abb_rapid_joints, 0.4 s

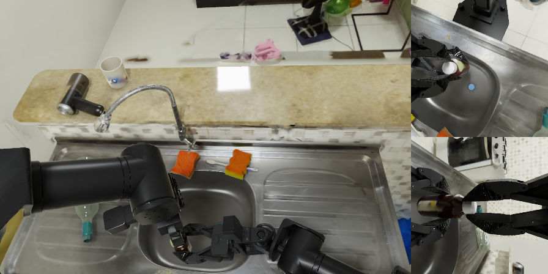R joints -44 -22 75 -87 -37 3 28, 371 217 182, 0 97 -26, 100 -1 0, 48. L joints -136 36 -138 -115 -77 -59 9, 374 204 247, -1 0 -100, 92 39 -1, 27. Camera 97 10 1067, 59 15 -80, 10 -99 -11
T_ROB_R: MoveAbsJ [-44.1,-22.3,75.0,-87.4,-37.5,3.5,28.1], vmax, fine, tool0;
T_ROB_R: g_MoveTo 47.8;
T_ROB_L: MoveAbsJ [-135.7,35.5,-138.0,-115.5,-77.2,-59.0,9.3], vmax, fine, tool0;
T_ROB_L: g_MoveTo 27.1;

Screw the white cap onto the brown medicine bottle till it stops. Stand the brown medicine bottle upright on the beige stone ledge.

T_ROB_R: MoveAbsJ [-44.0,-22.3,75.0,-87.4,-37.4,3.3,28.0], vmax, fine, tool0;
T_ROB_R: g_MoveTo 4.1;
T_ROB_L: MoveAbsJ [-136.5,36.3,-138.6,-119.3,-87.9,-56.7,16.9], vmax, fine, tool0;
T_ROB_L: g_MoveTo 55.1;
